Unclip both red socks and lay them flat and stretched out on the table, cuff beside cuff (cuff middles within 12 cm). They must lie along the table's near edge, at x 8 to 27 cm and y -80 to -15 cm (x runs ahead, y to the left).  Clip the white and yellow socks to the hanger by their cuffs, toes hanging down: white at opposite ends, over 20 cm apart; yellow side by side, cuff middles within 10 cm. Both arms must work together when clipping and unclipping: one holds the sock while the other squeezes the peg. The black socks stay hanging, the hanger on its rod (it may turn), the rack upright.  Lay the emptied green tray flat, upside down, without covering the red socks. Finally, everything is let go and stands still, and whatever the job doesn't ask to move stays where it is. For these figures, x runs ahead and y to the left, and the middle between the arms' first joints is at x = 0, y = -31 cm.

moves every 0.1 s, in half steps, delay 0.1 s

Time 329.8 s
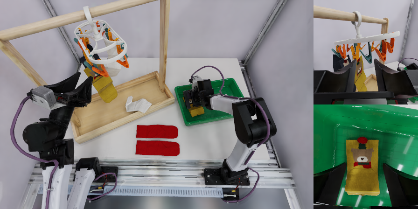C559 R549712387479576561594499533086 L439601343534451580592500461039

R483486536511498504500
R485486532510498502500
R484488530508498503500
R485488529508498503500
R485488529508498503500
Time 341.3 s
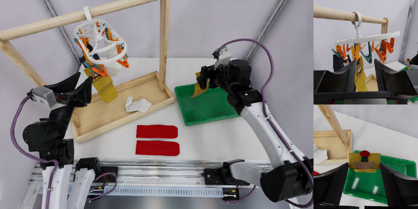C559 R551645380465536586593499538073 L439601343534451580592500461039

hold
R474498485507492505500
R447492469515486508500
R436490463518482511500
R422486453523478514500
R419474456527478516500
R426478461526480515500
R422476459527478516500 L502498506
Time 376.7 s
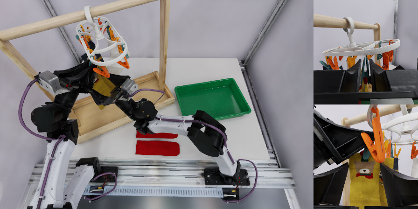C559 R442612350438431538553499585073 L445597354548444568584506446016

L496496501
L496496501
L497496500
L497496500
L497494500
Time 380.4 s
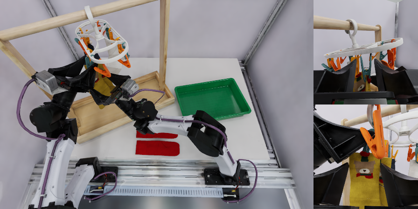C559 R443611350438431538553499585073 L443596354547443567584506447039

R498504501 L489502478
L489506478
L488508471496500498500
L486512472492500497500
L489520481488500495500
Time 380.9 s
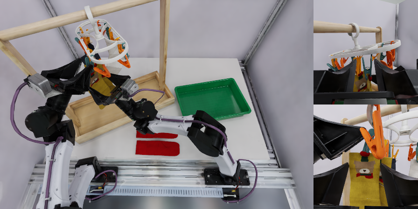C559 R443612350438431538553499585073 L440593349546441567585508449039

L489528491483500493500
L492532499481502493500
L487536506479500491500
L485534505479500491500
L486532502479500491500
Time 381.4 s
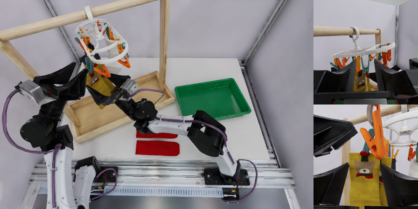C559 R443612350438431538553499585073 L438592344544442569586506450039

L489530502482500492500
L492530507483502493500
L496528511488502495500
L498526513488502495500
L496526514489500496500
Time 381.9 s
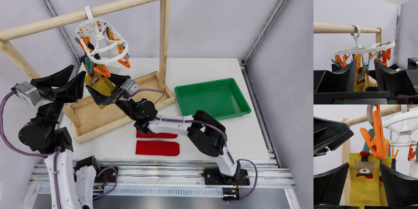C559 R443612350438431538553499585073 L437593343543443570587503450039

L496526514489500496500
L496524511490500495500
L498520510493500498500
L498516507
L500510506
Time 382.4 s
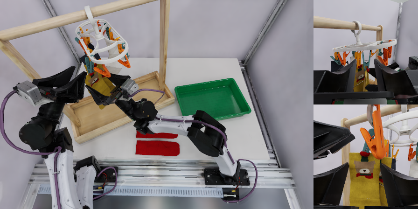C559 R443612350438431538553499585073 L436596344542446573586499450039

L500504503
hold
hold
hold
R500500500500500500514
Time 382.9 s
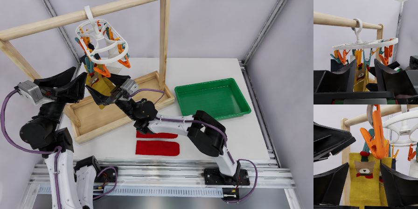C559 R443612350438431538553499585073 L436597345542446573586498450039

R500500500500500500514
R500500500500500500511
hold
hold
hold
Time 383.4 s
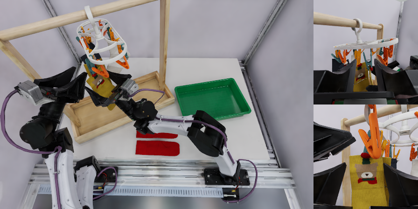C559 R443612350438431538553499585086 L436597345542446573587499450039

hold
hold
hold
hold
hold
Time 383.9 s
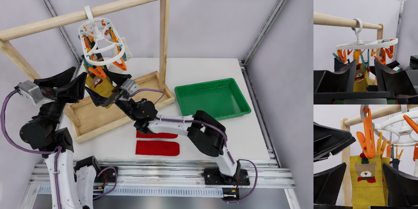C559 R443612350438431538553499585086 L436597345542446573587499450039

hold
hold
hold
hold
hold
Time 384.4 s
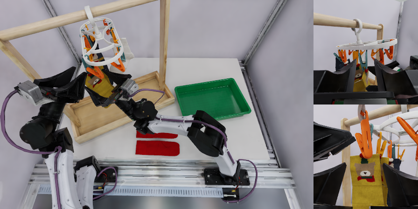C559 R443612350438431538553499585086 L436596344542446573587499450039

hold
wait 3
R513506491497500497500
R527512482498500494500
R543522473492500488500
R559504464494500490500
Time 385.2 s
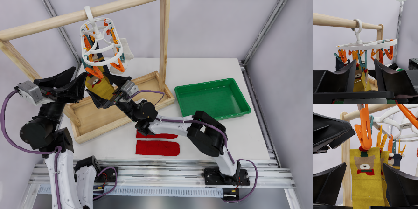C559 R443620350433437540553498585086 L436596344542446573587499450039

R573486455490502488500
R574488454486502483500
R571512457481502475500
R564536463477504467500
R561558476473504460500
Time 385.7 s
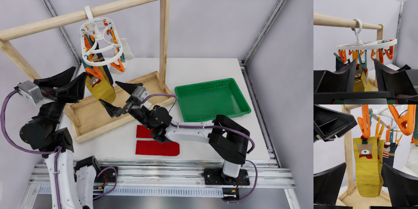C559 R455623343426450545553498585086 L436596344542446573587499450039

R559568483470504457500
R563572493468504454500
R567574500465504454500
R570576508465504454500
R574582515464504452500
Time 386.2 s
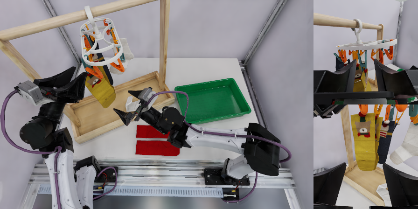C559 R466632340417479552554497584086 L436596344542446573587499450039

R574590518462502451500
R571596512462500451500
R566596512461498452500
R561588513462496453500
R552576521465496456500
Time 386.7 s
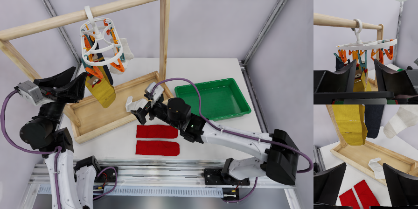C559 R478648346418512556556497583086 L436596344542446573587499450039

R546560526466496461500
R536556532469496464500
R530572540467496459500
R528584542468494457500
R530584543468494457500
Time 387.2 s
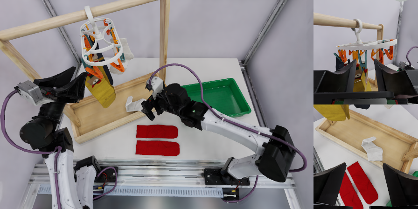C559 R487663355428547551557499582086 L436596344542446573587499450039

R522554526478494469500
R519548525479494470500
R516548528479494470500
R507556539477494467500
R505570543474496464500
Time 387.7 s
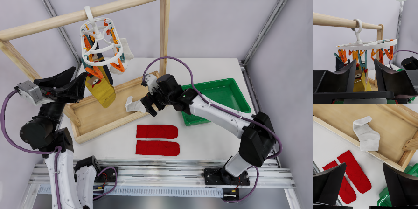C559 R490674362438566542556499583086 L436596344542446573587499450039

R499570530473496465500
R496560517477496470500
R496544511482498476500
R501524504488498484500
R500516506491500487500
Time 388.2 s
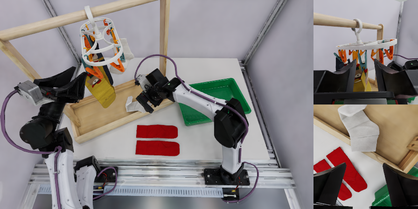C559 R488688368452582530555501584086 L436596344542446573587499450039

R497512505492500488500
R494512508495500488500
R497516508495500488500
R500516506495500488500
R498514507496500490500
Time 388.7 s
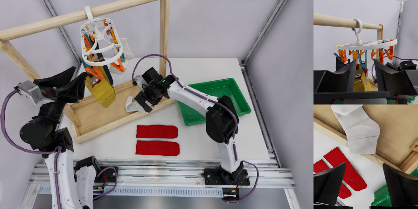C559 R487692370458587526555502584086 L436596344542446573587499450039

R497512505496500490500
R497508505498500491500
R497504503498500494500
hold
R500496497
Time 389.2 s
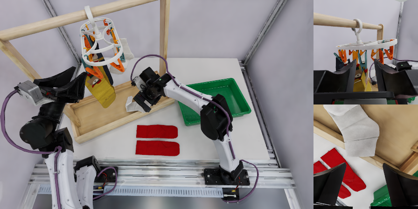C559 R487694371461589524555502583086 L436596344542446573587499450039

R499494498
R497494500
R496494501
R497496500
hold
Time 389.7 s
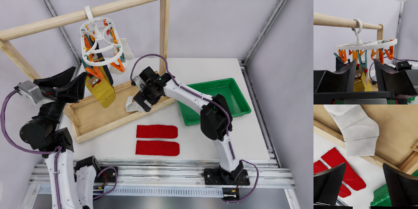C559 R486693371462589524555502583086 L436596344542446573587499450039

hold
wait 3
R494508502496498501500
R487514503493498504500
R487514503493498504500
R486512502492498507500
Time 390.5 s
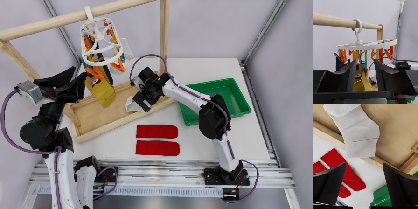C559 R485696371463590523555502584086 L436596344542446573587499450039

R486506499491498508500
R481502503492498509500
R481504503491498511500
R482508500489498509500
R483508499488498510500
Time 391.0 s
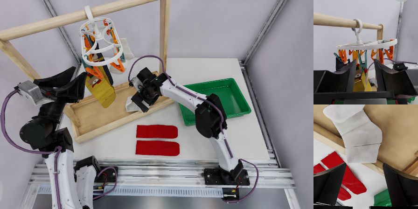C559 R483698372461590520554505584086 L436596344542446573587499450039

R486504499489498509500
R490498498492498509500
R493494498494500508500
R496492498495500507500
R497492500497500505500
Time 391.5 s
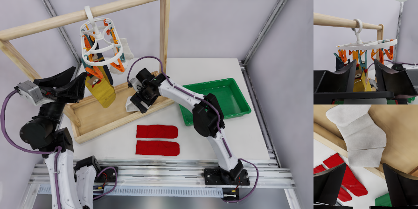C559 R481700371459590516552508585086 L436596344542446573587499450039

R497492500497500505500
R498492501497502505500
R500494503
R501494504
R501496504
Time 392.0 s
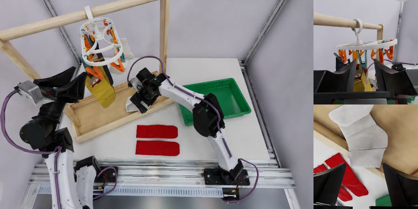C559 R481699371457589515552511585086 L436596344542446573587499450039

R498496501
hold
hold
R497504500
R497512500
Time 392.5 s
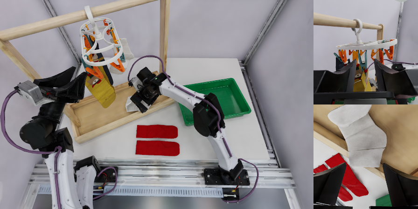C559 R481699371457589515553511584086 L436596344542446573587499450039

R497512500
R497516500
R497524500
R499524498
R500530497
R500536494
R500534494
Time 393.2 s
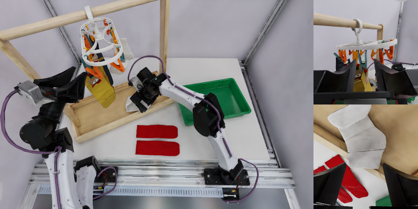C559 R480700372456588516553511584086 L436596344542446573587499450039

R502530496
R500526494
R500526494
R502526493
R502526493
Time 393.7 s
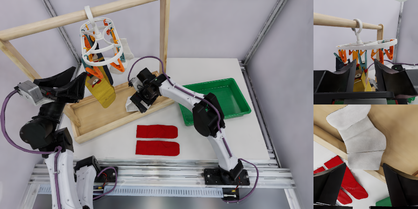C559 R480700372456588516553511584086 L436596344542446573587499450039

R503524495
R502516496
R500508500
R500504500
hold
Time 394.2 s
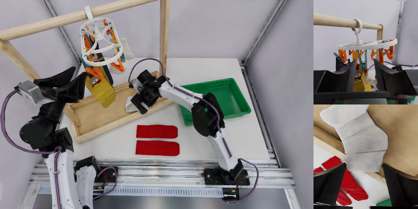C559 R481703371457589515553511584086 L436596344542446573587499450039

hold
hold
R503502500500500500495
R503502500500500500495
R503500500502500499490
R500498500502498499490
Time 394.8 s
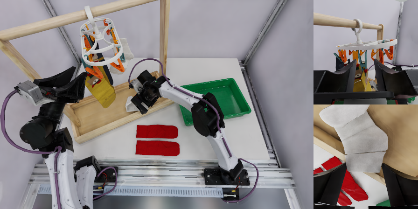C559 R480704371456589515553512584080 L436596344542446573587499450039

R501498502502500499490
R503498503502500499490
R503498503502500499495
R501498502502500499495
R501498502502500499495
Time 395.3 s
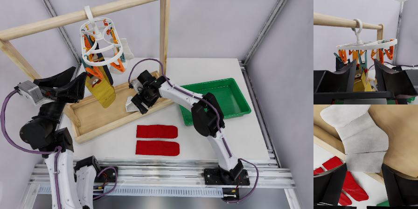C559 R480704371456589514552512584078 L436596344542446573587499450039

R501498502502500499505
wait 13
R501486504
R498472504
R497458503
R489446499
R489446494501496507500
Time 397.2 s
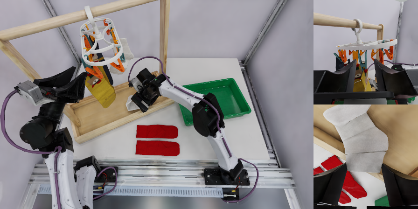C559 R481699373459589519554507584078 L436596344542446573587499450039

R491448489501496507500
R495444485505494509500
R495424488510494512500
R495400488516492515500
R497384487517492520500
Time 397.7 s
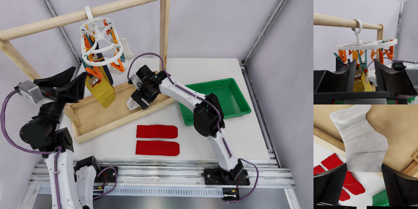C559 R482694375460589523554502584078 L436596344542446573587499450039

R501378483516490521500
R507386478511490522500
R513396475507490520500
R519402476503490519500
R526406475500488518500
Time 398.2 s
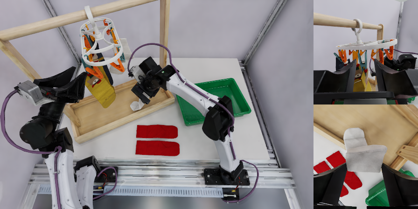C559 R484677375454583531551497586078 L436596344542446573587499450039

R533406477499486520500
R544404478497484518500
R549402474497480518500
R550408470497476515500
R545414469496476514500
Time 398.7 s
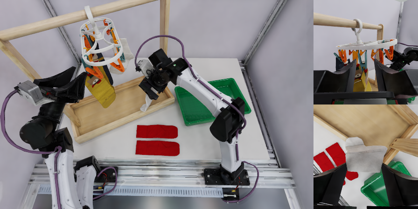C559 R494668374453583529548496587078 L436596344542446573587499450039

R538424467496476514500
R518438469495480515500
R514446467495482515500
R509446468496484517500
R509442471497484518500
